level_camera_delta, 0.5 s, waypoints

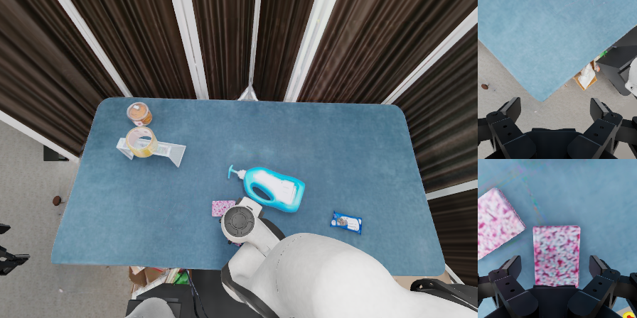R 8 848 54, 1 100 0, 85 0 -52, 85. L -506 554 6, 1 100 0, 73 0 -69, 85. Camera 870, 1 93 36, 100 -1 0

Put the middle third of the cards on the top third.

R501501499500500500460 L500500500
